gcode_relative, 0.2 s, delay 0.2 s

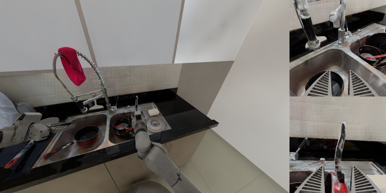R 576 88 104, 96 18 -20, 20 -98 8, 59. L 427 527 121, 75 -32 -57, -39 -92 0, 38. Base. Camera 51 26 559, 87 0 -50, 0 -100 0

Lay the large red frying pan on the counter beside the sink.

T1 G91 G1 X24.8 Y4.6 Z-7.1 A-0.6 B0.3 C0.3 S60.2
T2 G91 G1 X0.0 Y0.0 Z0.0 A0.0 B0.0 C0.0 S40.3
